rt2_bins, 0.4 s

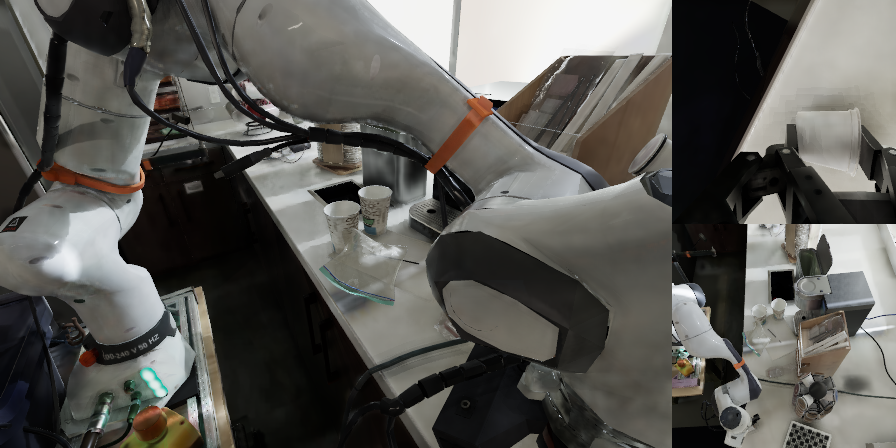R 384 -509 43, 1 -1 -100, 92 40 1, 46. Camera 169 -551 464, 35 80 -49, 89 -44 -9

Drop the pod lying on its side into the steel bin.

0 145 180 183 127 125 139 184
